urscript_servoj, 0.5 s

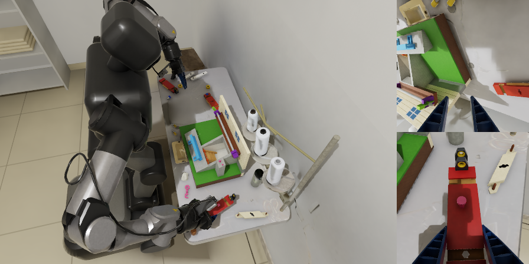R joints 42 -67 6 -113 66 -4 23, 245 -370 71, 67 25 -70, 33 -94 -2, 42. L joints -10 108 -45 -115 -26 -34 136, 268 287 191, 18 -60 -78, 30 79 -54, 26. Camera 115 -677 1085, 14 58 -80, 97 -23 0
servoj([0.7258, -1.1677, 0.1026, -1.9666, 1.1447, -0.0743, 0.4037]) # right
rq_move(150) # right
servoj([-0.1801, 1.8834, -0.7898, -2.0117, -0.4570, -0.5892, 2.3816]) # left
rq_move(189) # left

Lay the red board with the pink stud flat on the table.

servoj([0.8061, -1.4204, -0.0685, -2.2131, 1.0672, -0.1219, 0.5067]) # right
rq_move(255) # right
rq_move(190) # left
